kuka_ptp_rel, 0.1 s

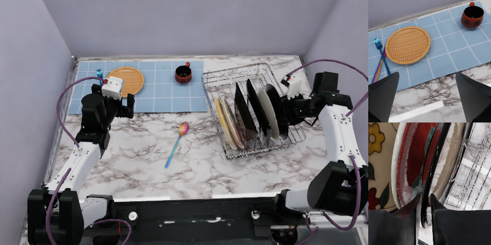R joints -14 78 69 -54 -30 -33, 300 -307 179, 49 40 -77, 47 -87 -16, 12. L joints -5 66 37 17 10 8, 380 258 205, 95 -22 -23, -25 -96 -10, 86. Camera -166 43 953, 50 -1 -86, -1 -100 1

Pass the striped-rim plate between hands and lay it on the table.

R: PTP_REL {A1 0.08, A2 -0.05, A3 -0.04, A4 -0.02, A5 0.12, A6 -0.01}
R: GRIP(11.6)
